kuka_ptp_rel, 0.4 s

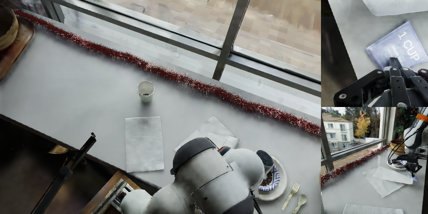R joints -17 15 -7 -147 -10 145 78, 322 -163 18, -32 1 -95, 95 -3 -32, 0. Camera -19 -36 1270, 36 27 -89, 63 -78 1

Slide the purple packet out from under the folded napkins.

PTP_REL {A1 0.62, A2 -3.62, A3 0.70, A4 -1.04, A5 -1.74, A6 -2.74, A7 -3.30}
GRIP(40.4)
